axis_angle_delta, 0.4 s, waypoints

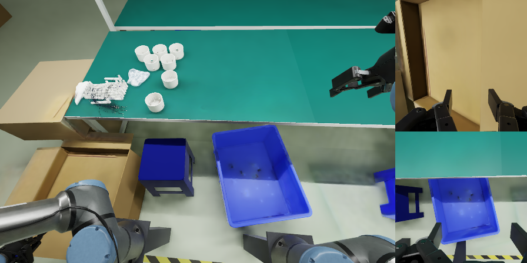R 417 -359 386, 27 0 -96, 1 -100 0, 87. L 18 756 -122, 64 2 -77, -77 -1 -64, 50. Camera 85 -1 752, 48 8 -88, 8 -100 -5

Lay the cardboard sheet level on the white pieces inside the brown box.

done
